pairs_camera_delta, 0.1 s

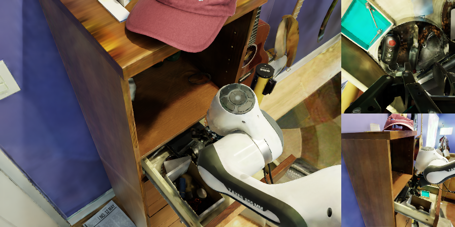R 121 79 924, -1 31 95, -100 2 -2, 33. Camera 764, 1 -56 -83

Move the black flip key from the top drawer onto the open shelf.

position x=+4 y=+3 z=+11 rotation rx=-0.5 ry=+0.8 rz=+0.9 grip=-1
